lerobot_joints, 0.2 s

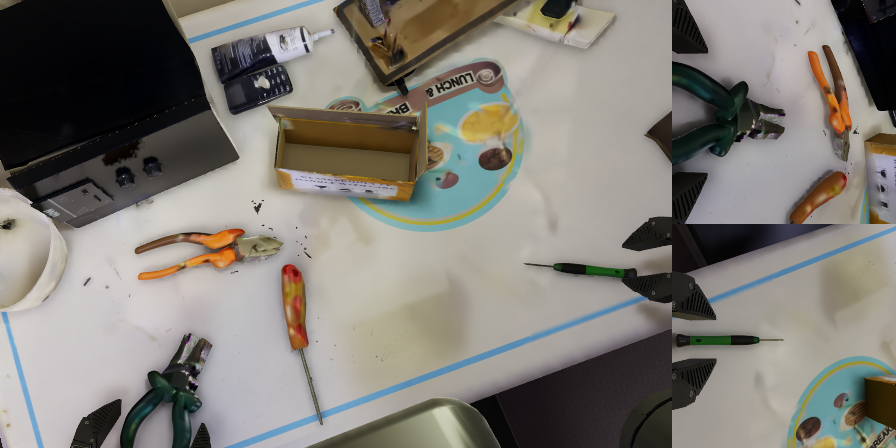R joints 63 -25 -53 -135 4 15 82, 167 -414 83, 19 37 -91, 89 -46 0, 38. L joints 64 40 10 -142 17 25 -10, 217 185 4, 56 -43 -71, -60 -80 1, 103. Camera 144 -16 970, 22 -9 -97, -37 -93 0
{"right_j1.pos": 62.7, "right_j2.pos": -25.5, "right_j3.pos": -53.2, "right_j4.pos": -134.9, "right_j5.pos": 4.4, "right_j6.pos": 14.9, "right_j7.pos": 82.2, "right_grip.pos": 35, "left_j1.pos": 64.4, "left_j2.pos": 40.2, "left_j3.pos": 9.5, "left_j4.pos": -141.8, "left_j5.pos": 17.1, "left_j6.pos": 25.0, "left_j7.pos": -9.5, "left_grip.pos": 96}

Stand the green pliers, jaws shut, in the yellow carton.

{"right_j1.pos": 62.7, "right_j2.pos": -25.5, "right_j3.pos": -53.2, "right_j4.pos": -134.9, "right_j5.pos": 4.4, "right_j6.pos": 14.9, "right_j7.pos": 82.2, "right_grip.pos": 36, "left_j1.pos": 64.8, "left_j2.pos": 40.1, "left_j3.pos": 9.4, "left_j4.pos": -141.6, "left_j5.pos": 16.4, "left_j6.pos": 24.2, "left_j7.pos": -9.2, "left_grip.pos": 88}
